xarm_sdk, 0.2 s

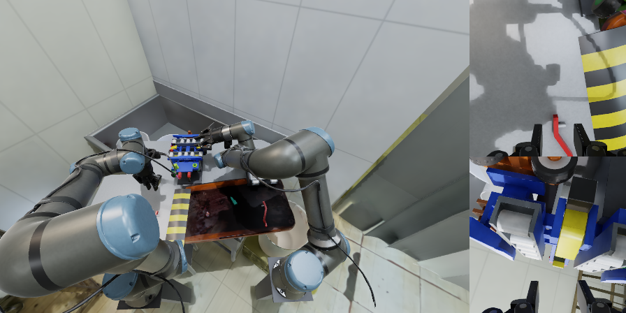R 615 117 218, 9 90 -43, -97 -2 -24, 40. L 382 322 141, -18 -3 -98, -21 -97 7, 33. Camera -92 -51 951, 63 -4 -77, -4 -100 2
right.set_servo_cartesian([615.1, 117.5, 218.2, -150.6, 60.6, -62.7])
right.set_gripper_position(390)
left.set_servo_cartesian([382.1, 321.6, 140.8, 175.8, 9.9, -13.1])
left.set_gripper_position(322)

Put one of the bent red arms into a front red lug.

right.set_servo_cartesian([615.0, 117.6, 218.1, -150.7, 60.6, -62.7])
right.set_gripper_position(389)
left.set_servo_cartesian([321.5, 329.5, 103.2, 178.3, 13.5, 6.8])
left.set_gripper_position(325)
